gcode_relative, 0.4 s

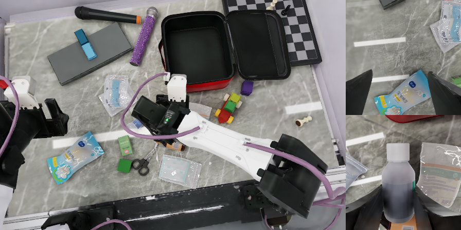R 293 -27 60, 51 -16 -84, -21 -98 6, 44. L 318 322 162, 68 -7 -73, -10 -100 0, 85. Camera 146 -5 767, 20 -2 -98, -14 -99 -1

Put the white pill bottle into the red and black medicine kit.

T1 G91 G1 X0.2 Y1.1 Z1.7 A0.1 B-0.3 C-0.1 S33.0
